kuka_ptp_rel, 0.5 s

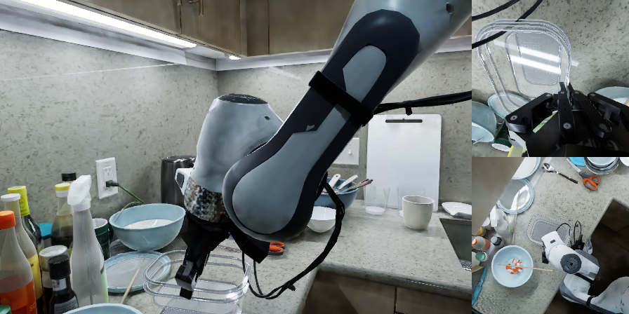R joints 4 21 15 -123 -19 165 -7, 614 232 97, 34 11 -94, -65 74 -15, 6. Camera 154 450 407, 81 -57 -16, -58 -81 -2

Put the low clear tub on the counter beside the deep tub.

PTP_REL {A1 -2.48, A2 -5.18, A3 3.32, A4 0.54, A5 4.53, A6 -5.50, A7 -3.32}
GRIP(0.0)
